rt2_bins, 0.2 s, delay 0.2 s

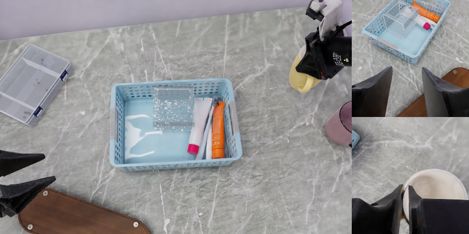R 469 -325 147, 56 42 -71, 56 -83 -4, 9. L 285 228 223, 42 -88 -22, -90 -43 0, 44. Camera 134 15 743, 38 -6 -92, -14 -99 0

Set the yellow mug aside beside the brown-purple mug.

0 131 111 120 128 127 124 255 128 128 128 128 128 128 127
